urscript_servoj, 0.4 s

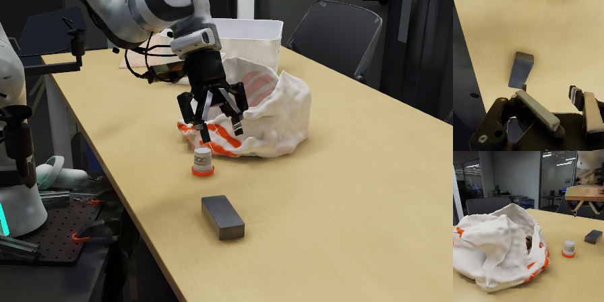R joints 27 -17 -15 -153 -51 136 106, 439 15 137, 27 -41 -87, 82 57 -1, 72. Camera 471 -1087 591, -2 92 -40, 100 2 0
servoj([0.4788, -0.3042, -0.2668, -2.6710, -0.8940, 2.3719, 1.8473])
rq_move(47)

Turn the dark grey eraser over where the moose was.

servoj([0.6110, -0.3897, -0.3012, -2.5789, -0.5924, 2.2683, 1.4122])
rq_move(46)
